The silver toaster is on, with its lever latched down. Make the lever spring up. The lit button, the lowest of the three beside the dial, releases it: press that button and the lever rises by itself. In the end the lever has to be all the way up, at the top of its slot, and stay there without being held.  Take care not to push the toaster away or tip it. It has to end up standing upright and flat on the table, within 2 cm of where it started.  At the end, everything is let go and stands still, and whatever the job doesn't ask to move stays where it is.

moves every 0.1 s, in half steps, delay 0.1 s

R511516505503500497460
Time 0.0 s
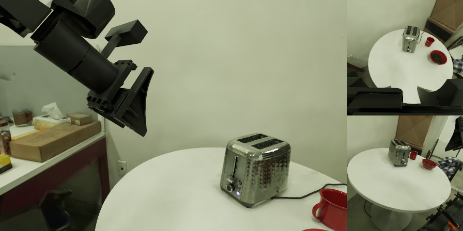C514 R480530342557565551568497427072

R521532511504502495460
R534576517505504493460
R539620515503506497462
R550650515502506496483
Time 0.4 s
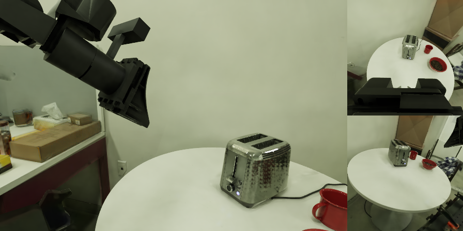C514 R487531348565551557567498426000

R557668520501508498500
R557678520500508500500
R553682519500508500500
R556678516503508499500
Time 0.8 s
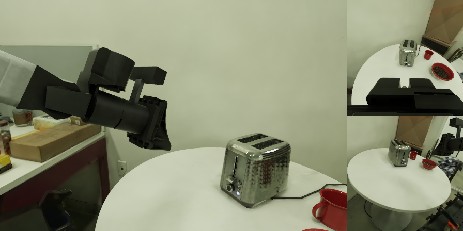C514 R501550356572536560565498424000

R556676516503510499500
R556676516502510501500
R556674518502510501500
R565664522504510500500
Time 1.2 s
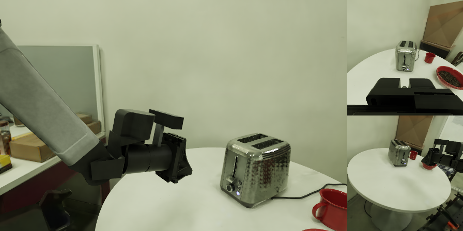C514 R513571363576524560562498422000

R576646531506512496500
R583612540509512495500
R582594542509510495500
R575572539505508498500
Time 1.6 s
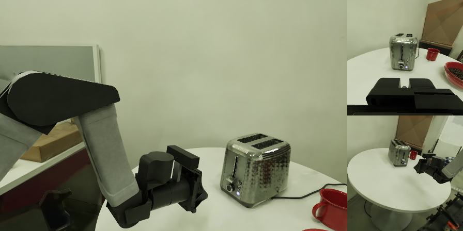C514 R527591372579516559560499420000

R566562533501506503500
R552548525498506506500
R544544519498504506500
R524542506497504507500
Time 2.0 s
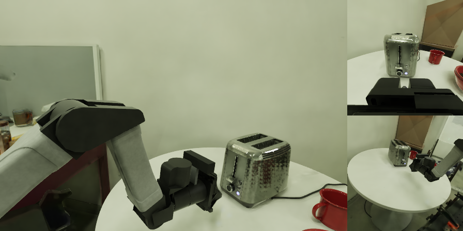C514 R539593380580512558559499419000

R508546492496504509500
R497548486495504511500
R495548487495504511500
R496548485495504511500
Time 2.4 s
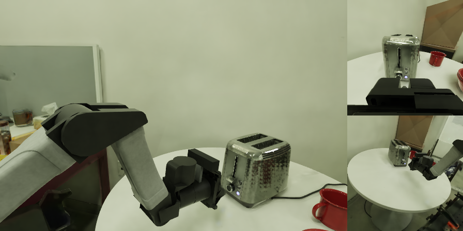C514 R539593380580512558559499419000

R495546487496504509500
R495540487497504507500
R498526490498502506500
R500508496
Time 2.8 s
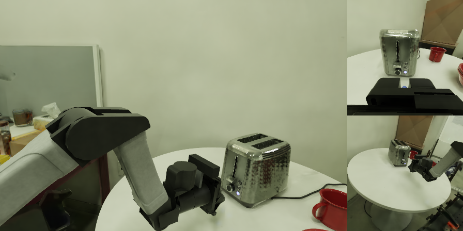C514 R539599379581516557557500418000

R499500497
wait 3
R503500503
R508500508
R509500508
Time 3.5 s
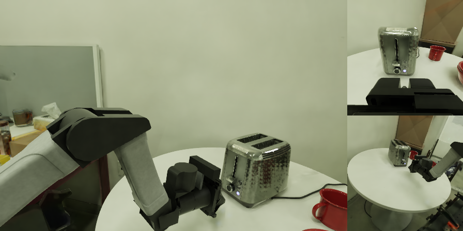C514 R539599379581517556557500418000

R515496511
R516500513
R515502511
R513502510
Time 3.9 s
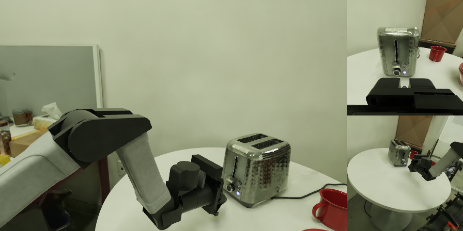C514 R541599380581517557557500418000

R514502513
R515500511501502498500
R515500511
R514502513
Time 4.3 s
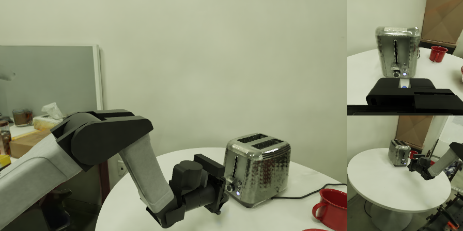C514 R543599381581516556557500418000

R512502512
R512502512
R513500515
R512502512
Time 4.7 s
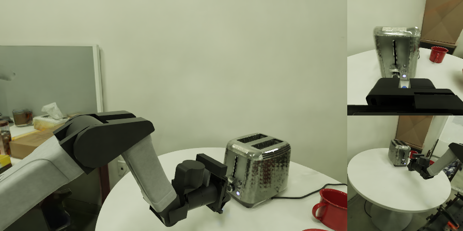C514 R545599383581516556556500417000

R514502513
R514502513
R512502512
R514500513
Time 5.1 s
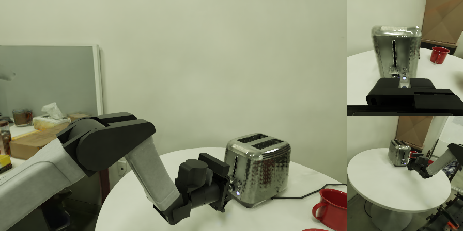C514 R547600384581516556556500417000

R516500513
R513502510500502500500
R513502510
R515502511
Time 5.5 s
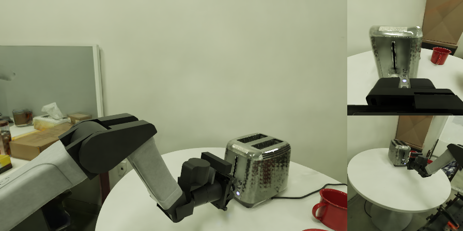C514 R549600385582517555556500417000

R515502511
R515502511
R515502511
R513502510
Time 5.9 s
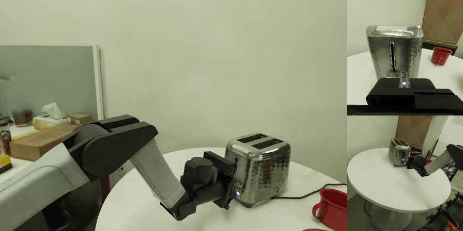C514 R551600387582517555556500417000

R512502507501502498500
R512502507
R512502507
R512502507
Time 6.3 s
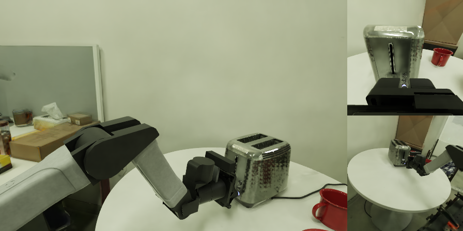C514 R552600388582517555555500417000

R511502509
R513502510
R500500500
hold
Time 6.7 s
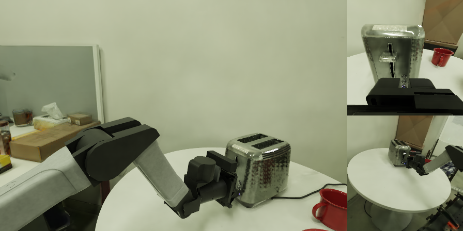C514 R553600388582517554555500417000

R498502499
R496500498
R495500496
R493500495
R493500495
R493500497
R494500498
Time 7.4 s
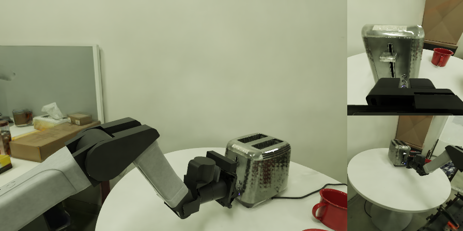C514 R553600388582516554555500417000

R495500496
R479484484
R461466474
R442444462500500500540
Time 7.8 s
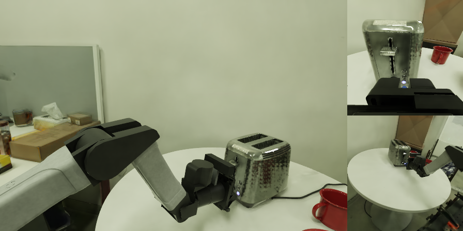C514 R546605383582522554555500416004

R437408460505500493540
R443394465508500491540
R448406469508500491540
R461428479505500493528
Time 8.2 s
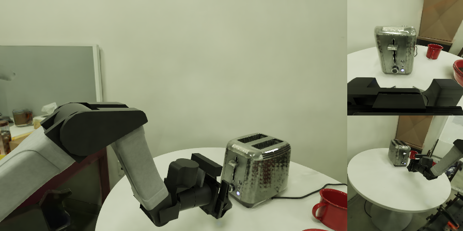C514 R537595375582519553554500416058

R469446486504498495515
R485454500504498495500
R494456508505498493500
R499458513505498493500
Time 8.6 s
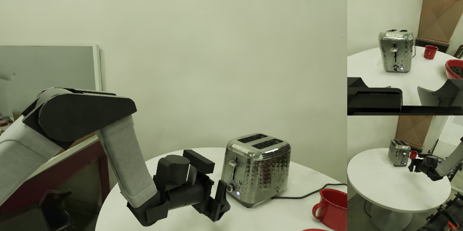C514 R534593372582520553554500416073

R499462513504498495500
R499462513505498493500
R501460513505498493500
R499468513504498495500
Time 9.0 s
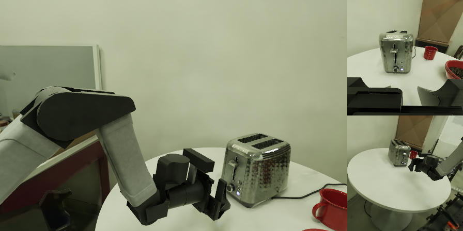C514 R534591372583519553554500416073

R497480512
R497494507
hold
hold
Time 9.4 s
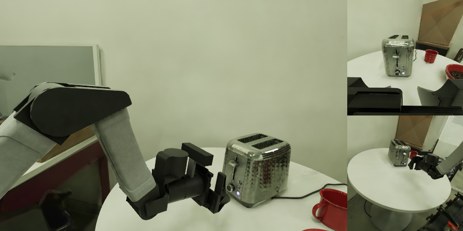C514 R534588374582517554555500416073

hold
hold
hold
hold
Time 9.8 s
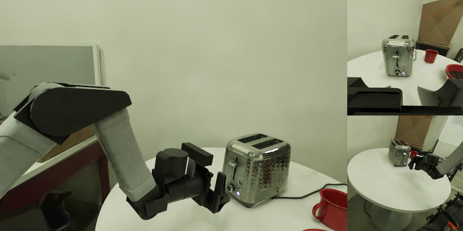C514 R534588374582517554555500416073

hold
hold
hold
hold
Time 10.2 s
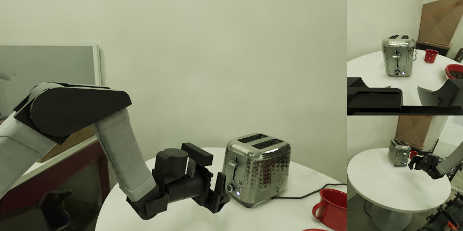C514 R534588374582517554555500416073

hold
hold
hold
hold
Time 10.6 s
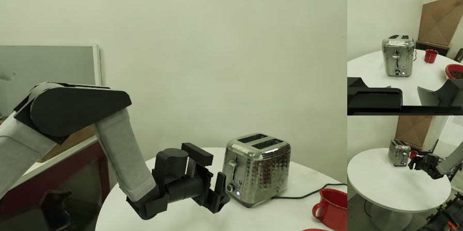C514 R534588374582517554555500416073

done
